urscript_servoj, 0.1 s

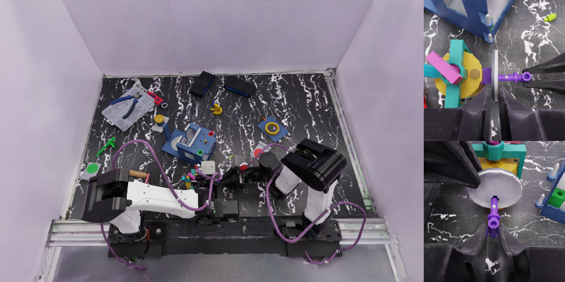R joints 41 107 17 81 -50 -7, 166 12 63, -4 99 -12, 100 4 -1, 12. L joints -87 88 52 -52 -61 -87, 143 62 101, 87 3 -49, 3 -100 -1, 7. Camera -178 29 962, 50 1 -87, -1 -100 -1
servoj([0.7166, 1.8754, 0.2908, 1.4121, -0.8790, -0.1256]) # right
rq_move(220) # right
servoj([-1.5155, 1.5426, 0.9054, -0.9095, -1.0629, -1.5248]) # left
rq_move(235) # left

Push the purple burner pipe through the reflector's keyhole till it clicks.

servoj([0.7246, 1.8798, 0.2959, 1.4153, -0.8690, -0.1264]) # right
rq_move(255) # right
rq_move(255) # left
